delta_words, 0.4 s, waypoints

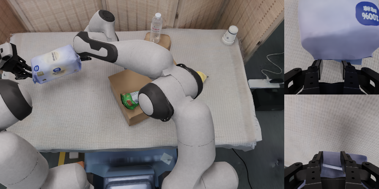R -300 954 636, -52 85 -1, 32 19 -93, 30. L -533 953 537, 41 90 15, 35 -1 -94, 30. Camera 1121, 1 92 40, 100 -2 0

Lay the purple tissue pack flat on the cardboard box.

R right 34 up 18 near 43 tipnear 1 ccw 2 tipleft 2 open 1 L right 83 up 18 near 14 cw 1 tipright 1 open 1
